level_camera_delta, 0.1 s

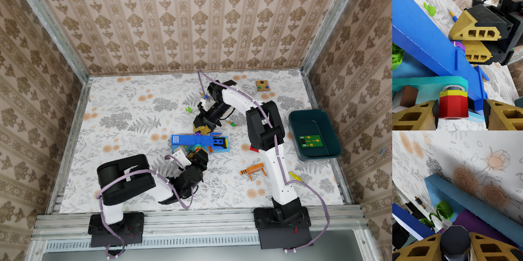R -14 874 495, -65 66 -37, 71 70 2, 21. L -13 866 392, 26 27 93, 66 -75 3, 40. Camera 939, -2 87 49, 100 2 0

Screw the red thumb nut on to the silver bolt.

R500500500500500500497 L501510500498502498499
